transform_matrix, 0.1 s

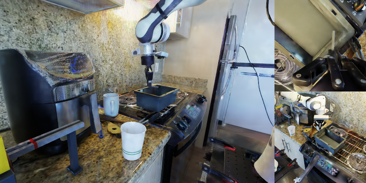R 566 -144 162, -11 -6 -99, -63 78 2, 5. Camera 205 535 319, 53 -81 -25, -83 -55 3
matrix: -0.769 -0.630 -0.107 0.566 -0.628 0.776 -0.061 -0.144 0.121 0.020 -0.992 0.162; gripper: 0.005

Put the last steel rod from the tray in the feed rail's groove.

matrix: -0.654 -0.755 -0.059 0.547 -0.749 0.656 -0.093 -0.057 0.108 -0.017 -0.994 0.177; gripper: 0.000
